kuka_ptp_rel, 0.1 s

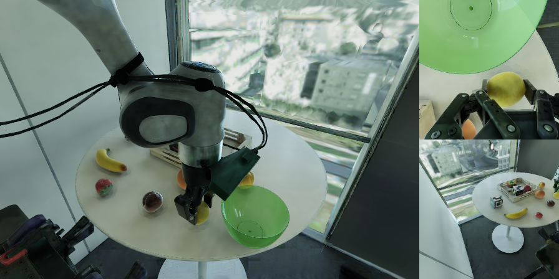R joints -8 20 -15 -139 14 159 -123, 442 -205 43, 1 0 -100, -100 2 -1, 59. Camera 160 -414 449, 72 48 -50, 57 -82 2

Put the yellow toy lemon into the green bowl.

PTP_REL {A1 -0.20, A2 -2.56, A3 -0.65, A4 0.93, A5 -2.20, A6 -3.32, A7 1.13}
GRIP(18.9)
